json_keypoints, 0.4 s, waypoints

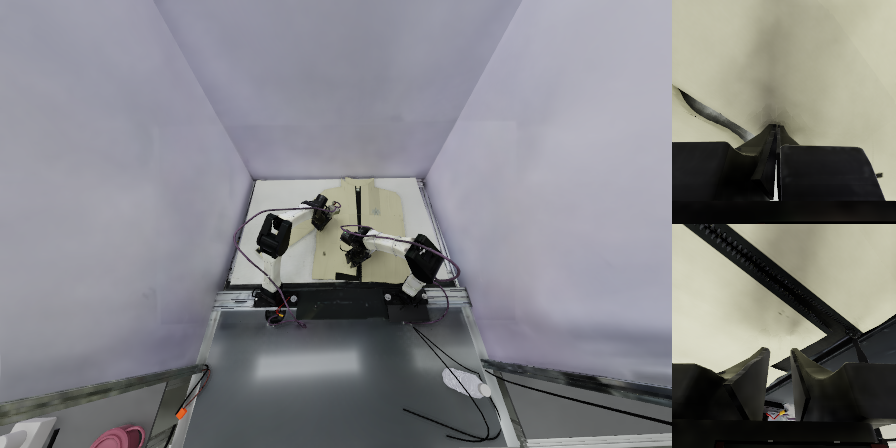R 156 -58 51, -1 -1 -100, -83 -56 1, 21. L 372 98 25, 19 -27 -94, -77 -64 2, 0. Camera -153 16 959, 51 0 -86, -1 -100 -1
{"right": {"points": [157.1, -56.8, 170.9, 172.8, -46.1, 50.7, 138.8, -69.0, 51.2]}, "left": {"points": [348.1, 130.6, 138.3, 363.8, 91.8, 25.4, 379.2, 104.6, 24.9]}}

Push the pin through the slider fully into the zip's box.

{"right": {"points": [163.5, -64.2, 155.9, 182.9, -50.3, 36.5, 149.0, -73.9, 35.4]}, "left": {"points": [349.4, 122.1, 128.7, 366.5, 82.1, 16.4, 382.1, 94.6, 16.1]}}
